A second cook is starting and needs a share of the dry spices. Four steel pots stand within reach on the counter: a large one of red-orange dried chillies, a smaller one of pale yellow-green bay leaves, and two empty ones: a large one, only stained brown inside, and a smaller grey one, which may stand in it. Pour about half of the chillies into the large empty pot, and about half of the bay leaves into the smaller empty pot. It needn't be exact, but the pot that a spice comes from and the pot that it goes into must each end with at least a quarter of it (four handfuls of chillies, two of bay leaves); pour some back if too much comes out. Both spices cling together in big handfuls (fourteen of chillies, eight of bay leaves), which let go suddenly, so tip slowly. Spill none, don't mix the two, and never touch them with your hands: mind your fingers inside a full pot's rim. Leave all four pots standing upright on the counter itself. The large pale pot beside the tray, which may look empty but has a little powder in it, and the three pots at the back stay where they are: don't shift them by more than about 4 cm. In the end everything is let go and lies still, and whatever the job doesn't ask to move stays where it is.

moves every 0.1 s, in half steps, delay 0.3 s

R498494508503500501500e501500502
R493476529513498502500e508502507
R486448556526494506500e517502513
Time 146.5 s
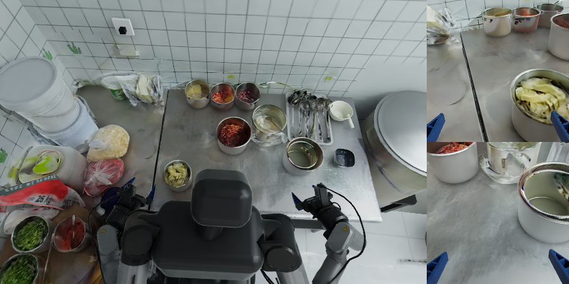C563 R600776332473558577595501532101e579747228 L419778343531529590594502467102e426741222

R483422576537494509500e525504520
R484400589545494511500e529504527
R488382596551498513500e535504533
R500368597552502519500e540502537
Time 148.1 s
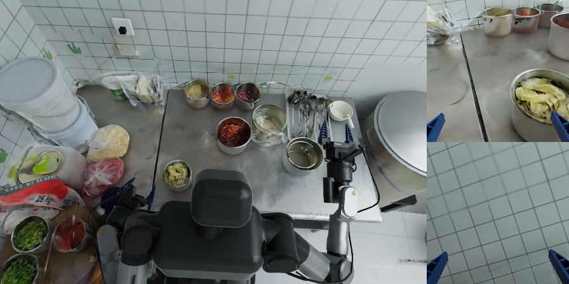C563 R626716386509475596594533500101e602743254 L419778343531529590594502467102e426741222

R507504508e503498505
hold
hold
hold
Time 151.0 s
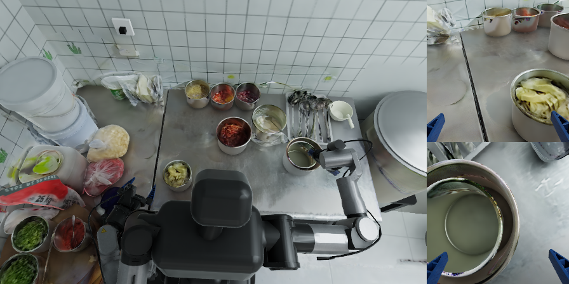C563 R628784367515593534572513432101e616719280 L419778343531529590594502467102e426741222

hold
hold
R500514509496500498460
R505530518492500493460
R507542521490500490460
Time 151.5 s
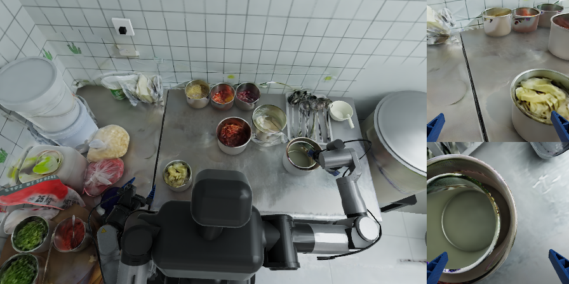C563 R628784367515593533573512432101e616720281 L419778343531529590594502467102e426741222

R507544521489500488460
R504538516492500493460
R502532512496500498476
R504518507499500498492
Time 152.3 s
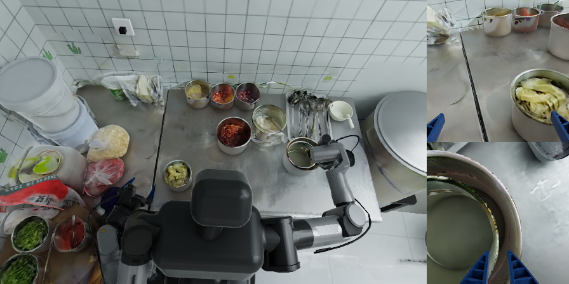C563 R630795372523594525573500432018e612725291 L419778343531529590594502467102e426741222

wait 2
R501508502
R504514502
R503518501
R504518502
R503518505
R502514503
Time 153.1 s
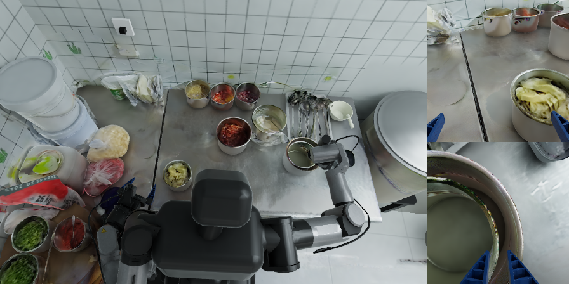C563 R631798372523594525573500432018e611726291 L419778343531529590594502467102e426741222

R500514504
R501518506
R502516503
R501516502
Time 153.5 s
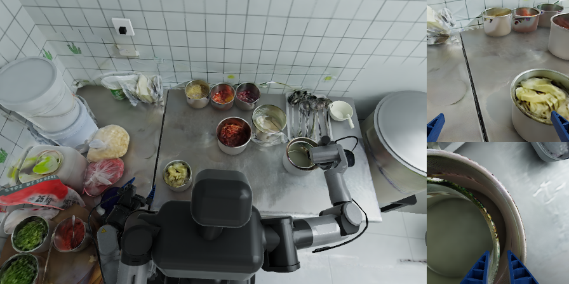C563 R631800374523594526573501432018e611728292 L419778343531529590594502467102e426741222

R502520503
R503520501
R502518499
R504520500
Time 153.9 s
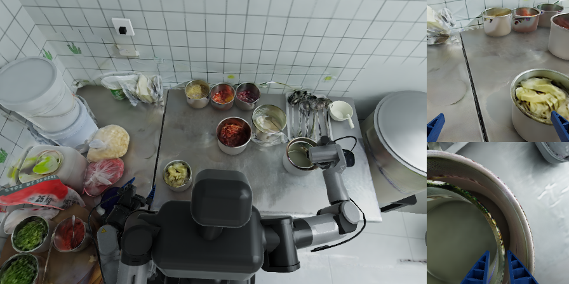C563 R631803376523594526573501432017e609729294 L419778343531529590594502467102e426741222

R502520499
R502514495
R502510492
R502508492
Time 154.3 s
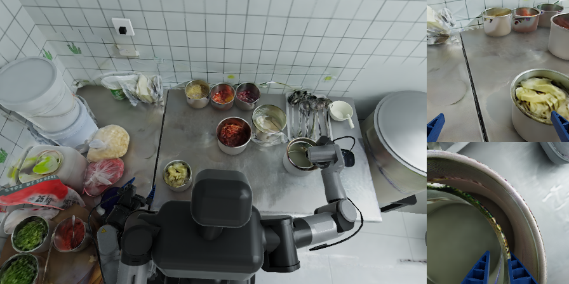C563 R632805377523594527573501432017e608730295 L419778343531529590594502467102e426741222

R502508492
R501508493
R500508491
R500506491
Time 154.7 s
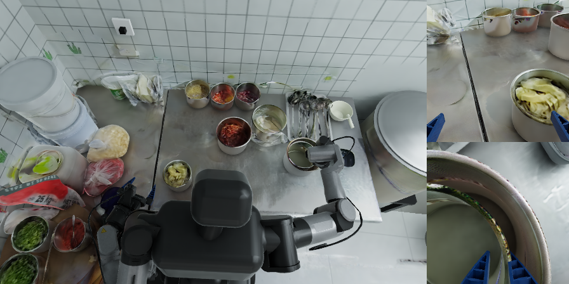C563 R632806377523594527573501432017e608731296 L419778343531529590594502467102e426741222

R500506491
R500506491497500502483
R500506491497500502483
R495506498498500501493
R495506498498500501494
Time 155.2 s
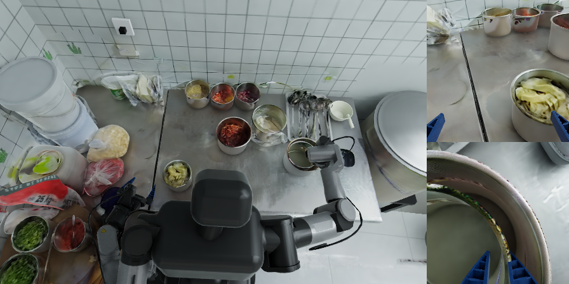C563 R633806376523594525573500432007e608731296 L419778343531529590594502467102e426741222

R495504498500500500494
R494504497501500502494
R495506496
R496506498
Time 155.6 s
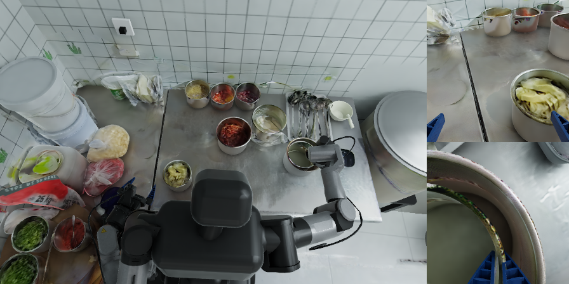C563 R632806377524594525573500432007e608731296 L419778343531529590594502467102e426741222

R496504498
R496504498
R496504498
R496504498
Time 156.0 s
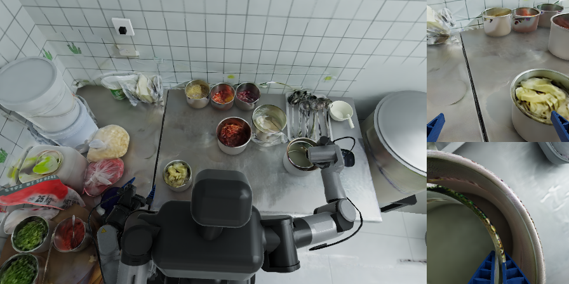C563 R632806377523594526573501432006e609730295 L419778343531529590594502467102e426741222

R496504498
R496504498
R495496498503500505494
R495488498506500510494
R496476498510500513495
R501464502514500513495
R508442502511500507495
R510426501506500503495
R509406504
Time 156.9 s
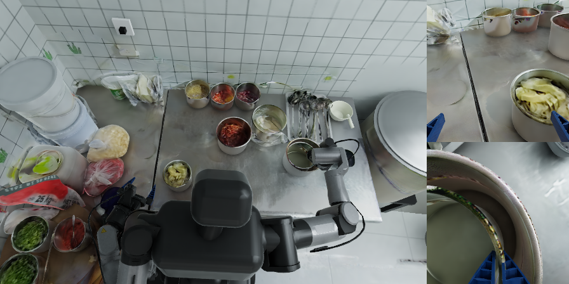C563 R631802375514594531573511432006e611728292 L419778343531529590594502467102e426741222

R507396505
R494384510503496498495
R477380513503492498495
R434406514504478500495
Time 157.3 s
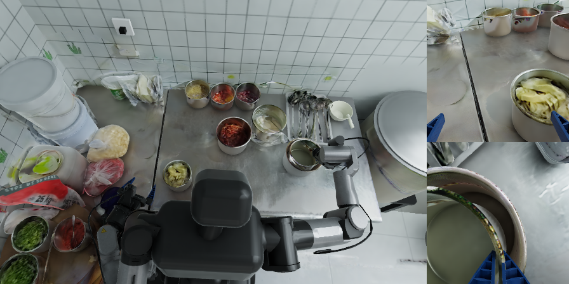C563 R632789374513594531572512432006e613722289 L419778343531529590594502467102e426741222

R403434511504468500495
R381466505503460501495
R386478505504460500495
R382492502503460501495
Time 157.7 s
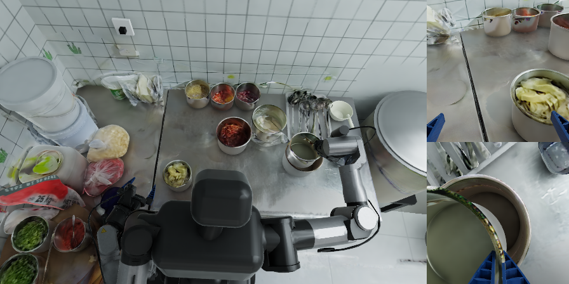C563 R620772374509594532581512443006e615715289 L419778343531529590594502467102e426741222

R378500500503460501495
R377506498503458501495
R379510497503458501495
R381516496503460501495
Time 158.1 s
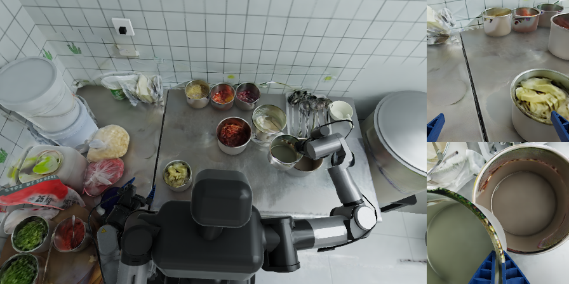C563 R597771374500594534594512467006e615717290 L419778343531529590594502467102e426741222

R382518498503460501495
R381524496503460501495
R381528493503460501495
R382532491503460501495
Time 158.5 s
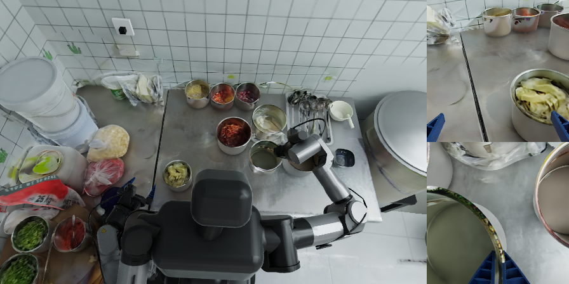C563 R574776372490594533599513495006e611722295 L419778343531529590594502467102e426741222

R384534490501462502495
R387540488501462502495
R388546485503462501495
R392552483501466502495
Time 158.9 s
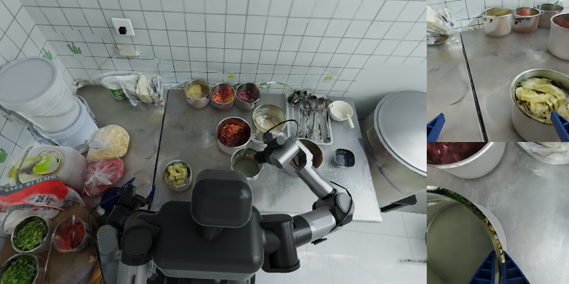C563 R551783370481594529597512522006e605730303 L419778343531529590594502467102e426741222

R396556483501466502495
R419556486501474502495
R435554486501480502495
R457542492501486502495
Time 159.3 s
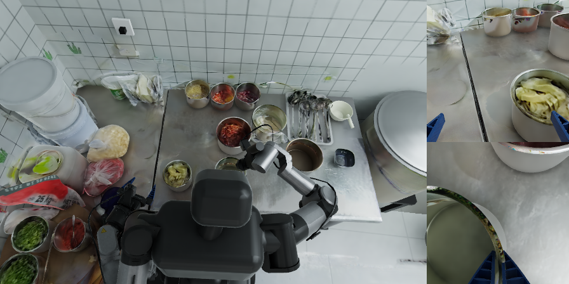C563 R531795366475594524588512545006e596738309 L419778343531529590594502467102e426741222

R471532493499492503495
R487514501
R494502501
R496494505
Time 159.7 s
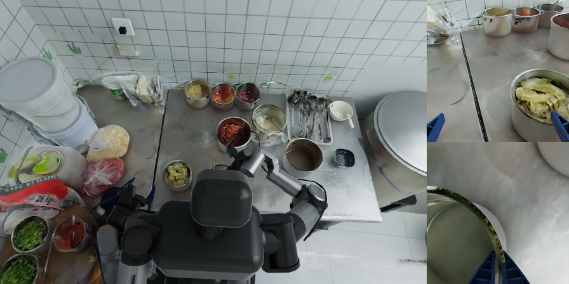C563 R521805364472594520583513555006e591744310 L419778343531529590594502467102e426741222

R496494505
R496494505
R496494505
R497494502
R497496502
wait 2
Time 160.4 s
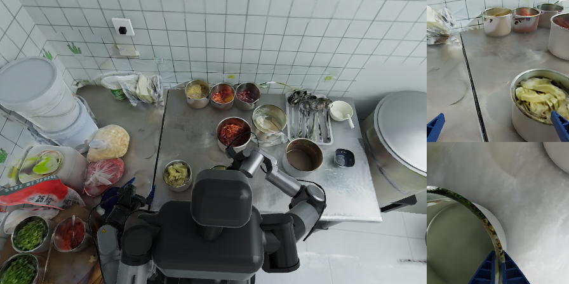C563 R521805364472594520583513555006e590744310 L419778343531529590594502467102e426741222

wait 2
R501502502501498502495
R501506502
R503508498
R503508498
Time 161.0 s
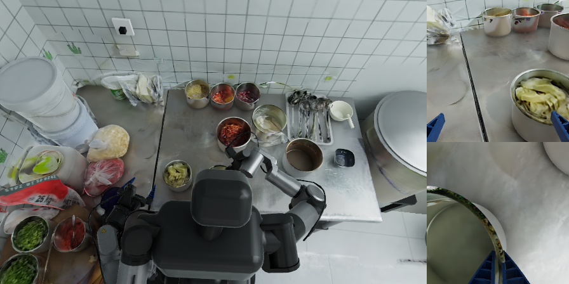C563 R520805365471593521582513556006e590744310 L419778343531529590594502467102e426741222

R502510499502498499495
R502510499
R501510497
R502512496
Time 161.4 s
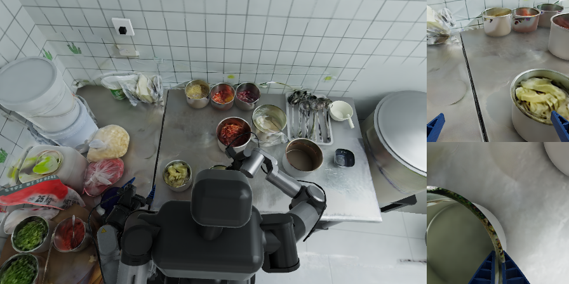C563 R521806365471593521582513556006e590745310 L419778343531529590594502467102e426741222

R502514496
R504514495
R505516493
R500500500500500500495
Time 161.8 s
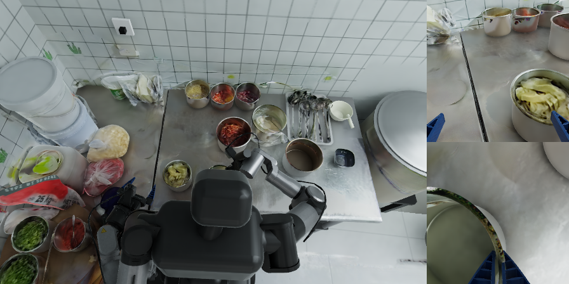C563 R520806365470593522582513556006e590745309 L419778343531529590594502467102e426741222

hold
hold
hold
R500502500500500500514
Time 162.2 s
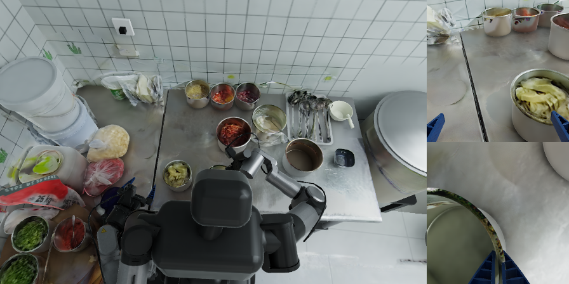C563 R520807366470593523582513556007e590745309 L419778343531529590594502467102e426741222

R500502500500500500510
R502502499500500500507
hold
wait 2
R507484496
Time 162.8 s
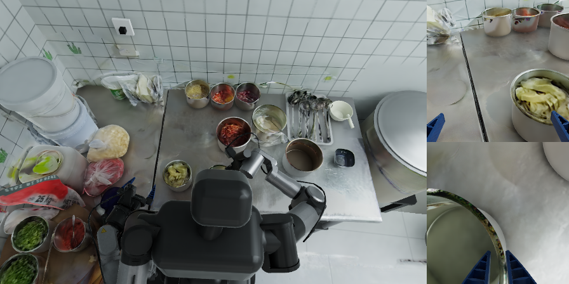C563 R520807366470593523582513556015e591745309 L419778343531529590594502467102e426741222

R513466490
R518442487
R523426484
R526416485502500499540
R528416484502500499540
R524430489503498501527
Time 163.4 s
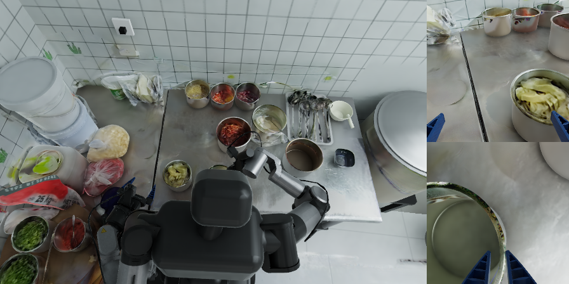C563 R523797362470593522582514556015e594741309 L419778343531529590594502467102e426741222

R518444492503500501508
R511470496
R503488501
hold
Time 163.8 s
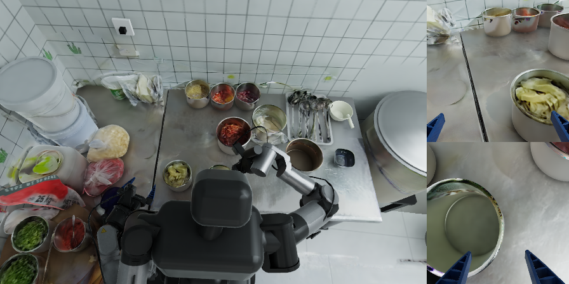C563 R528783359469593522582514556054e599735309 L419778343531529590594502467102e426741222

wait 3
R500500504499502498500e498500504
R507500524497510499500e493498511
R512502550498520501500e488498519
R520502572498530501500e483498526
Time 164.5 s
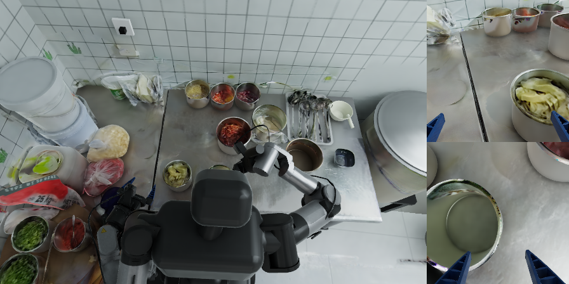C563 R528781360470593523582513555055e599733310 L419778343531529590594502467102e426741222

R526502586496536500500e473496534
R531500595494542501500e468492541
R534500600492546502500e465488543
R536500597491548500500e461486545
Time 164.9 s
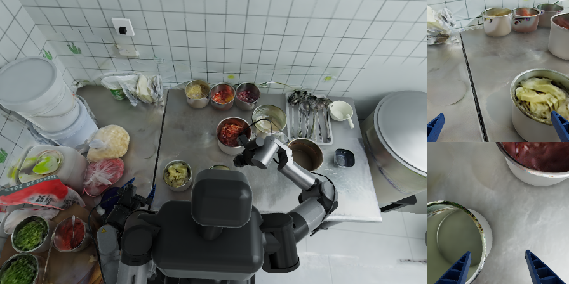C563 R532782373474593526591515538055e596732314 L419778343531529590594502467102e426741222

R540500590491548500500e459482546
R537500582493546499500e457480542
R536500572493546499500e458478540
R532500557490542499500e459478537
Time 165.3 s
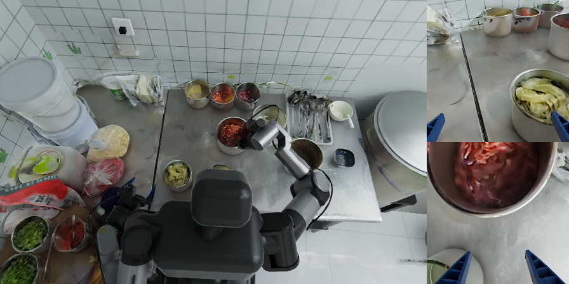C563 R540782392483595527598517504055e588730323 L419778343531529590594502467102e426741222

R530500545492536498500e463478532
R521498534495530498500e470482524
R517498522495522498500e478486517
R510500513497512499500e485490511
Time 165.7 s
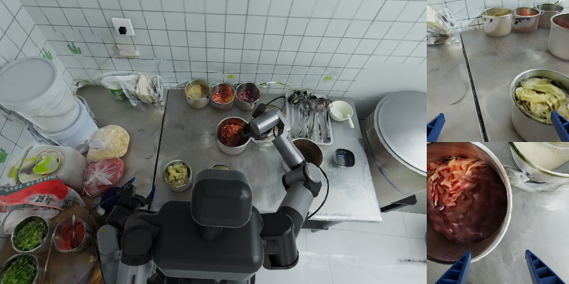C563 R547782404492596526595516473055e581726330 L419778343531529590594502467102e426741222

R504500507e493496504
R501502502
hold
hold
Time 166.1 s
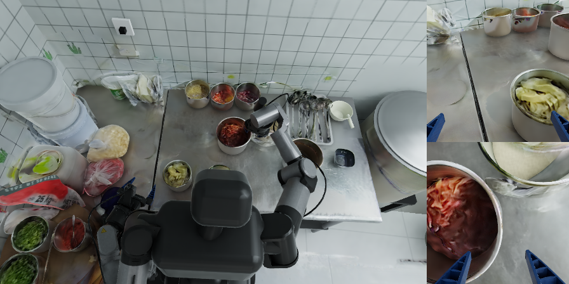C563 R550782407494597525592515463055e578724333 L419778343531529590594502467102e426741222

hold
R498516505500500500471
R499532510500500500471
R499546510497500499482
R499548510
